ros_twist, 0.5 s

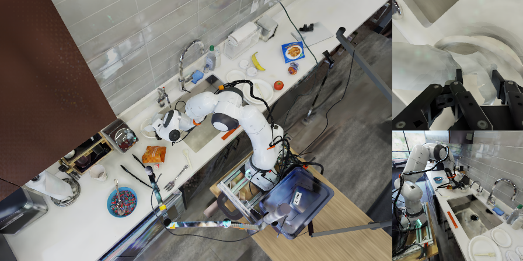R 617 320 233, 68 0 -73, -60 56 -56, 41. Camera -145 622 1713, 34 -30 -89, -65 -76 0

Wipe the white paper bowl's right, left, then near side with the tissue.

twist: {linear: {x: -0.001, y: 0.001, z: -0.001}, angular: {x: 0.00, y: 0.00, z: 0.00}}
gripper: {position: 0.004}
